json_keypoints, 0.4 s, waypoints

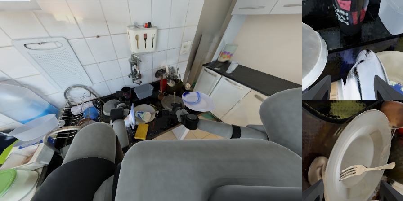R 483 -100 77, 75 12 -65, 65 8 76, 59. L 503 276 127, 81 12 -57, 15 -99 1, 45. Base. Camera 62 59 609, 70 2 -72, -1 -100 -4
{"right": {"points": [393.2, -114.4, 155.1, 457.3, -103.1, 46.8, 508.5, -97.0, 106.5]}, "left": {"points": [405.3, 261.4, 195.5, 507.8, 243.5, 127.3, 497.7, 308.1, 126.5]}, "base": [0.0, 0.0, 0.000]}

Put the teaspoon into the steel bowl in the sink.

{"right": {"points": [387.3, -121.3, 150.3, 452.6, -111.0, 42.3, 503.7, -103.3, 104.0]}, "left": {"points": [405.4, 261.4, 195.6, 507.8, 243.2, 127.3, 497.7, 308.4, 126.5]}, "base": [0.0, 0.0, -0.001]}
